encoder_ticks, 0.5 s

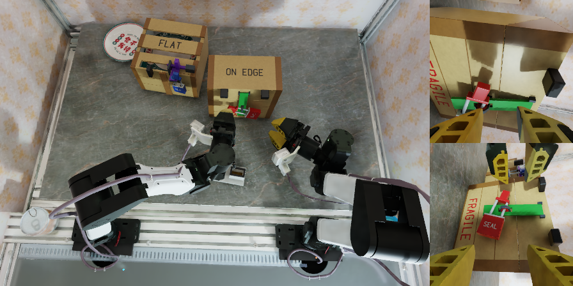R joints -6 87 14 55 -60 -96, 300 -189 121, 56 81 -15, 23 2 97, 50. L joints -59 113 52 49 -51 -105, 330 -53 138, 97 -19 -14, 16 9 98, 32. Camera 10 -29 844, 32 2 -95, 3 -100 -1
1975,3032,2207,2670,1368,956,50,1372,3333,2634,2605,1468,849,32

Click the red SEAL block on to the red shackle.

1980,3041,2229,2669,1388,968,50,1355,3352,2628,2563,1475,839,32
